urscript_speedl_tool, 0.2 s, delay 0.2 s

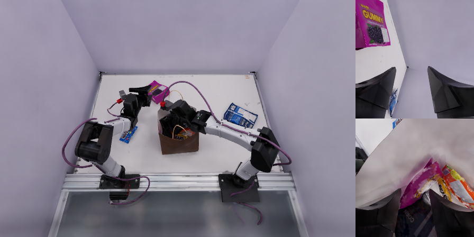R -49 793 375, -68 70 23, 58 32 75, 55. L -157 787 616, 16 23 96, 3 -97 23, 64. Camera 969, 0 87 49, 100 -1 0

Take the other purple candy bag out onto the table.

speedl(in_tool([0.000, 0.000, 0.000, 0.01, 0.00, 0.02]), a=5) # right
rq_move(96) # right
speedl(in_tool([0.000, 0.000, 0.000, 0.00, 0.00, 0.00]), a=5) # left
rq_move(69) # left
